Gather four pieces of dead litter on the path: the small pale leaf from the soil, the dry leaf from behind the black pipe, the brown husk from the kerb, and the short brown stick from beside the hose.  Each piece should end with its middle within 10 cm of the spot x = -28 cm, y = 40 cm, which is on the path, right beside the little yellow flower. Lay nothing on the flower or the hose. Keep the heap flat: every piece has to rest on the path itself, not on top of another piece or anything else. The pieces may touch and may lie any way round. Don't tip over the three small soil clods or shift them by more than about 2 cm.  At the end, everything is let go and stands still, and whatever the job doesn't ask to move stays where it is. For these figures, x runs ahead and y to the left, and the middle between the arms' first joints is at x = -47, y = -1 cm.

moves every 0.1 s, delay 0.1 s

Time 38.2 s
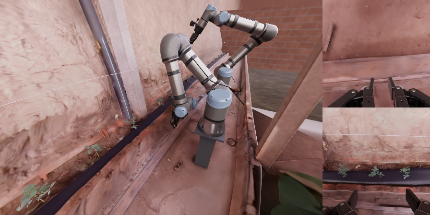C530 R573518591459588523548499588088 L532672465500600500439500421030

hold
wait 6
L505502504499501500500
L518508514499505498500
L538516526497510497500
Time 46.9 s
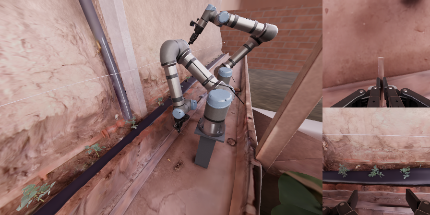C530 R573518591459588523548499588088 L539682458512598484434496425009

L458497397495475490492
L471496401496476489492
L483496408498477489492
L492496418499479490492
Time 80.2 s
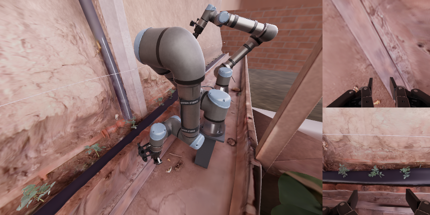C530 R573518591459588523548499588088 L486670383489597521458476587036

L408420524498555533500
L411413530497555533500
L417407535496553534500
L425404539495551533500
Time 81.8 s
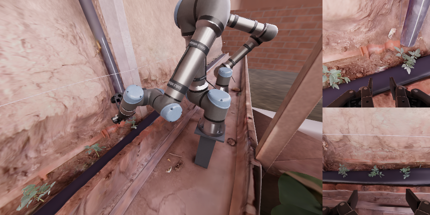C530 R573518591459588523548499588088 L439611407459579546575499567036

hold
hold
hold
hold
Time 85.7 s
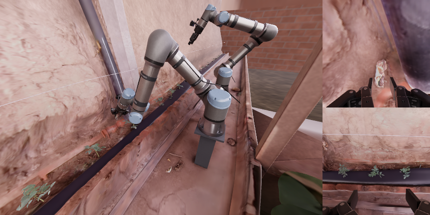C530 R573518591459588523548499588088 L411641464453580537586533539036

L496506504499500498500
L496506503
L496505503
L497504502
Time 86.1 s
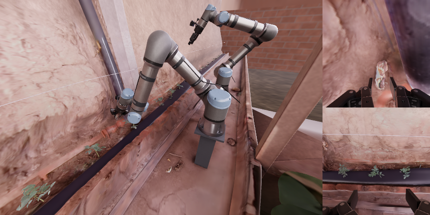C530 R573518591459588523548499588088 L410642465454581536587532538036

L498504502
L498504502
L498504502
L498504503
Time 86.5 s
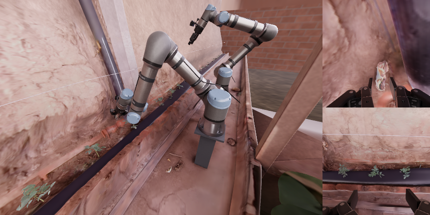C530 R573518591459588523548499588088 L409643465454581536587532538036

L498504503
L499504503
L499504502
L498503502
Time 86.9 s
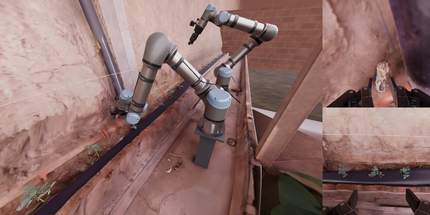C530 R573518591459588523548499588088 L409644466454581536587532538036

L498503502
L498503502
L498503502
L498503502
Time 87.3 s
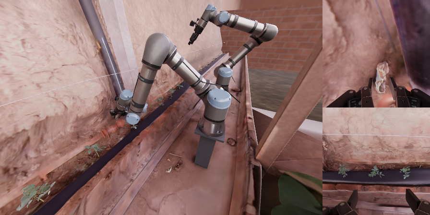C530 R573518591459588523548499588088 L408645466454581536587532538036

L499502502
L499501502
hold
hold
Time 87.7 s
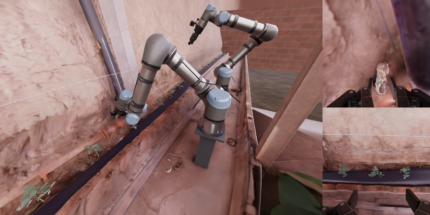C530 R573518591459588523548499588088 L408645467454581536587532538036

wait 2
L500500500499500500464
L500500500499500500464
L500500500499500500464
hold
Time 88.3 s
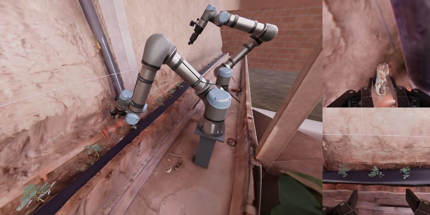C530 R573518591459588523548499588088 L408646467454581536587532538023

L500500499500500500477
L500500499500500500480
L500500500500500500480
L500500500500500500480
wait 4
L503495498
L506490495
L508485493
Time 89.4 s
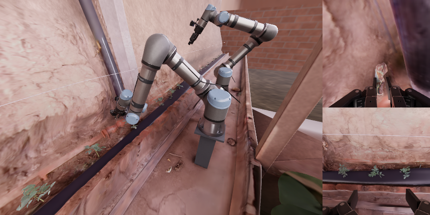C530 R573518591459588523548499588088 L408645467454582536587532538021

L508485493
L509484493
L510483493
L511482492
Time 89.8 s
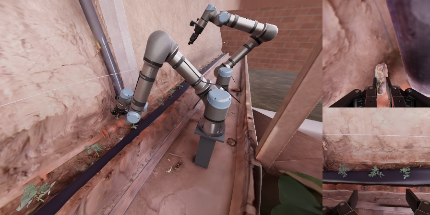C530 R573518591459588523548499588088 L410642465454582535587532538021

L510484493
L507488495
L505493497
L503496499
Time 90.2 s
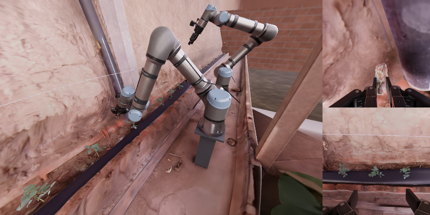C530 R573518591459588523548499588088 L412638463454582535587532538021

L502498499
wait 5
L500500496
L501499482499501498490
L504498462497502496490
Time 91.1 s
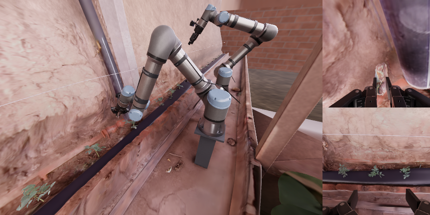C530 R573518591459588523548499588088 L413637463454582536587532538021

L510496439496504494490
L518494417496506492490
L528491399496507490490
L539488387498509489490
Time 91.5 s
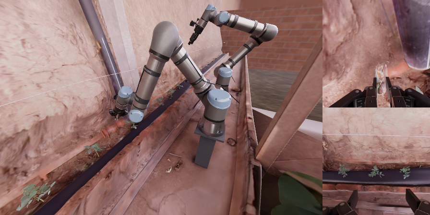C530 R573518591459588523548499588088 L415636450459585534589529535021

L550485383500509489490
L542488410501507492490
L550485414504507493490
L557483419506507494490
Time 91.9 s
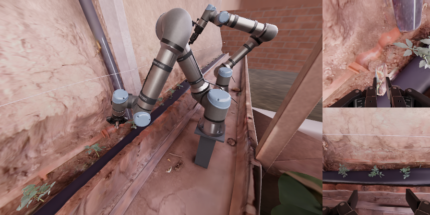C530 R573518591459588523548499588088 L425633421470588536594521527021

L565480420508507495490
L570478425509507497490
L569477435510506499490
L562479448510505500490
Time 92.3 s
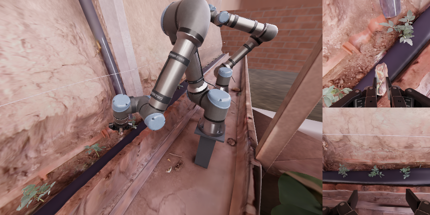C530 R573518591459588523548499588088 L438629404476587542596516523021

L552481461509504501490
L538486474507502501490
L525491484505501501490
L514495491503501501490
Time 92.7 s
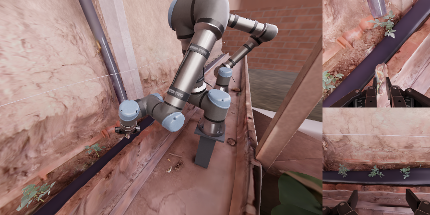C530 R573518591459588523548499588088 L451624393477584550597514521021

L507497496
L503499498
hold
hold
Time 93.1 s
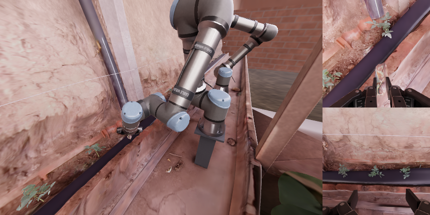C530 R573518591459588523548499588088 L454623391477583551597514521021

hold
hold
L502505499
L506517498497503500490
L514536496494507500490
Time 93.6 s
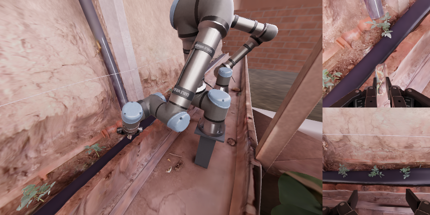C530 R573518591459588523548499588088 L454624391477583551597515520021

L524558494489512499490
L535578493486517499490
L546594493483522498490
L558603494481526498490
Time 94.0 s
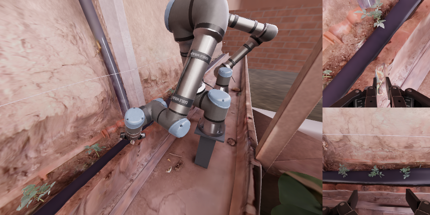C530 R573518591459588523548499588088 L460638389482587546598516509021

L568605496480529497490
L576601498480531496490
L581593500480532495490
L582581502481532494490
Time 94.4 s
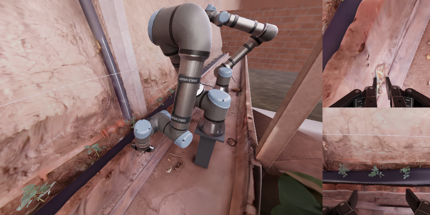C530 R573518591459588523548499588088 L474661388492593535598514486021

L580568503483530494490
L573554503486527494490
L562540503489522494490
L546527502492516495490
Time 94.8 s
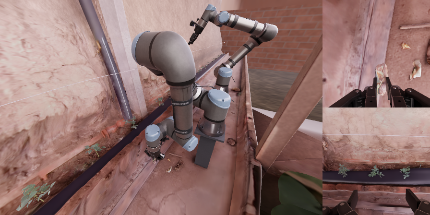C530 R573518591459588523548499588088 L493678388504598522592506460020

L530516502495511497490
L518509501497506498490
L509505501498503499490
L505502501
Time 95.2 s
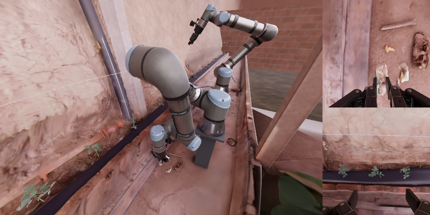C530 R573518591459588523548499588088 L501683388508598516587501451020

L502501501
hold
hold
hold
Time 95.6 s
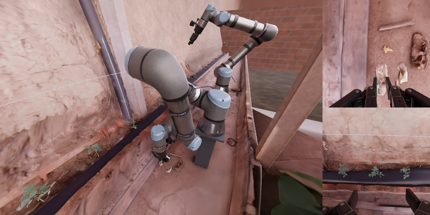C530 R573518591459588523548499588088 L502684388509598515586500450020

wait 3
L501506499
L502512499
L503515499
L503519499
L503520499
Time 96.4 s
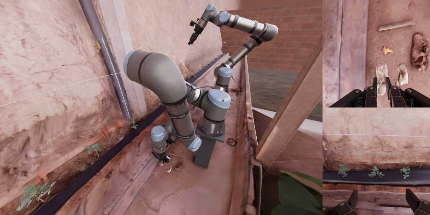C530 R573518591459588523548499588088 L503686389509598515587500450020

L503520499
L502518499
L501516499
L500512499500500500522
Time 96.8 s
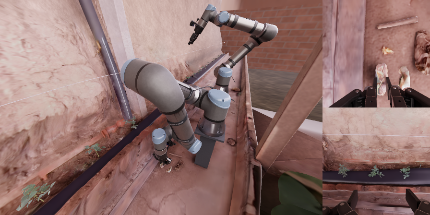C530 R573518591459588523548499588088 L504690389509598515587500450020

L499508499500500500522
L499504498500500500522
L499502498500500500522
L499501499500500500516
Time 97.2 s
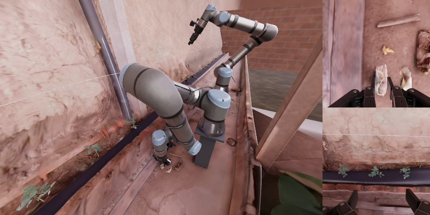C530 R573518591459588523548499588088 L504693389509598515587500450034

hold
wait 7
L500494500
L500488500
L500482500500500500540
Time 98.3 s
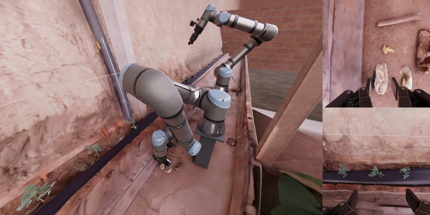C530 R573518591459588523548499588088 L503693389509598515587500450042

L500478499500500501540
L500476499500500501540
L500475499500500500540
L500476500500500500533
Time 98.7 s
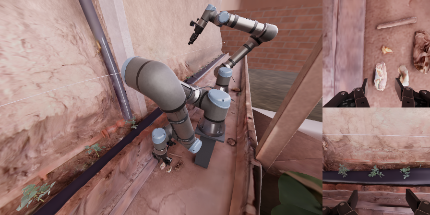C530 R573518591459588523548499588088 L503687388509598515587500450069

L500482500500500500519
L500488500500500500506
L500493500500500500506
L500496500
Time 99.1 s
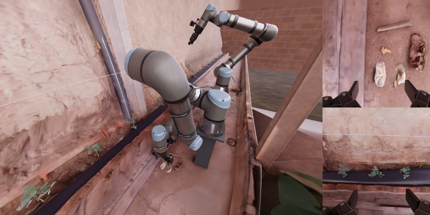C530 R573518591459588523548499588088 L503684388509598515587500450087

L500498500
hold
hold
hold
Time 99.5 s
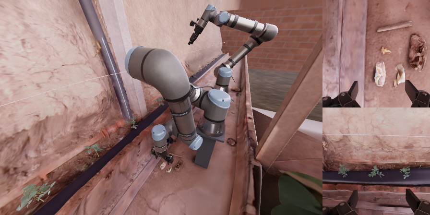C530 R573518591459588523548499588088 L503683388509598515587500450088

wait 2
L499496500
L497485498499500501500
L494468496498500501500
L493450495497500502500
L494435497496500502500
L497426499495500502500
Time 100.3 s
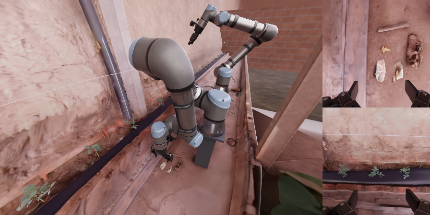C530 R573518591459588523548499588088 L502676387508599514587500450088

L501424503495500503500
L505428507495500503500
L508438508496500502500
L508454508497500502500
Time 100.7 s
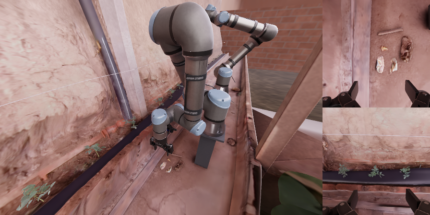C530 R573518591459588523548499588088 L502658387506599510587500450088

L506470506
L504483504
L502492502
L501496501
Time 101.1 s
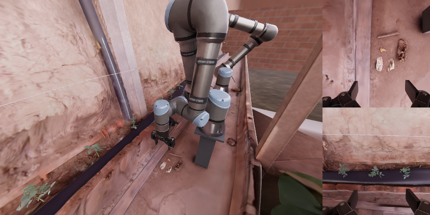C530 R573518591459588523548499588088 L503649389504600508587500450088

hold
hold
hold
hold
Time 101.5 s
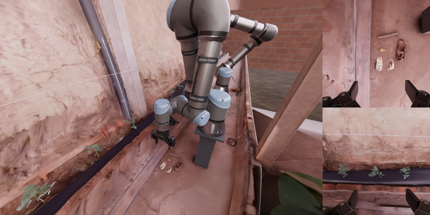C530 R573518591459588523548499588088 L504648389504600508587500450088

hold
hold
hold
hold
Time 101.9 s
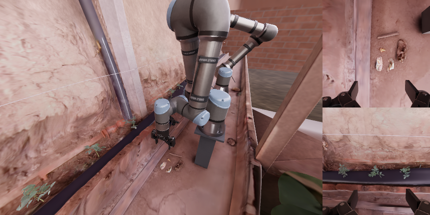C530 R573518591459588523548499588088 L504648389504600508587500450088

hold
hold
hold
hold
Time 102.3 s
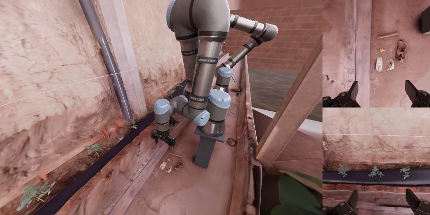C530 R573518591459588523548499588088 L504649389504600508587500450088

hold
hold
hold
hold
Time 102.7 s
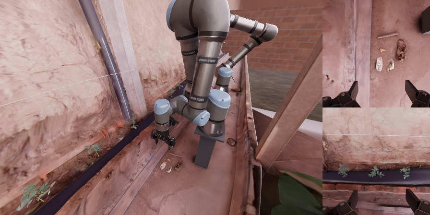C530 R573518591459588523548499588088 L504649389504600508587500450088

done
